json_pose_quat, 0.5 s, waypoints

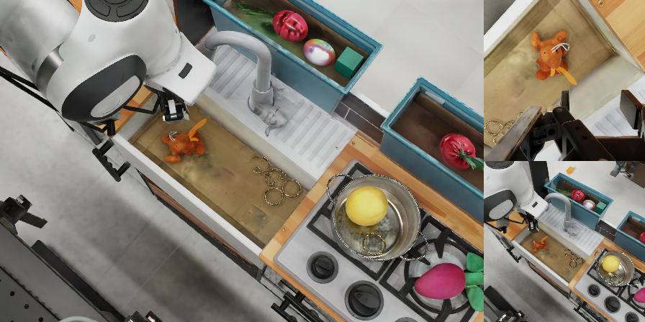R 655 108 155, 12 1 -99, 63 78 9, 56. Camera 444 -221 984, 23 20 -95, 66 -75 0
{"arm": {"position": [0.655, 0.108, 0.155], "rotation": [0.056, 0.334, 0.941, 0.028], "gripper": 0.056}}

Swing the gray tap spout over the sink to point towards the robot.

{"arm": {"position": [0.688, 0.109, 0.311], "rotation": [0.102, 0.415, 0.903, 0.054]}}
